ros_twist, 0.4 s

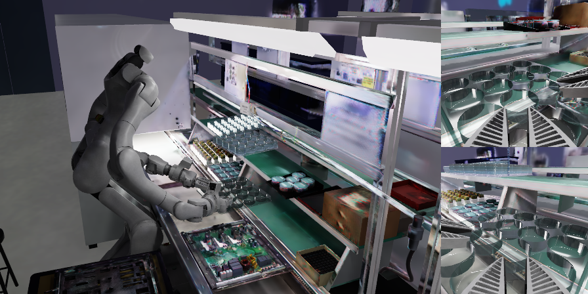R 330 -235 94, 68 65 -32, 69 -72 1, 26. L 320 -106 94, 77 -56 -29, -59 -81 0, 26. Camera -308 -1707 937, 36 87 -34, 93 -38 0

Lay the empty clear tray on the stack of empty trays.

right_twist: {linear: {x: -0.118, y: 0.124, z: 0.131}, angular: {x: 0.00, y: 0.00, z: -0.02}}
right_gripper: {position: 0.000}
left_twist: {linear: {x: -0.120, y: 0.125, z: 0.131}, angular: {x: 0.00, y: 0.00, z: -0.01}}
left_gripper: {position: 0.000}
